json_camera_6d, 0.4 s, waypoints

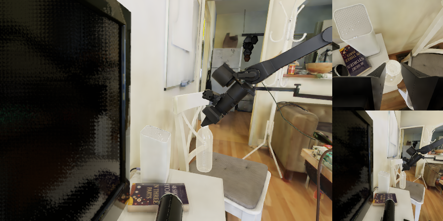R 150 51 646, -56 68 48, 52 -17 84, 23. Camera 435, 3 -97 -24
{"arm": {"position": [0.150, 0.051, 0.646], "rotation": [-0.649, -0.716, 0.258, 0.519, -0.170, 0.837], "gripper": 0.023}}

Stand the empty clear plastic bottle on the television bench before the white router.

{"arm": {"position": [0.113, 0.086, 0.629], "rotation": [-0.650, -0.720, 0.243, 0.507, -0.172, 0.845], "gripper": 0.000}}
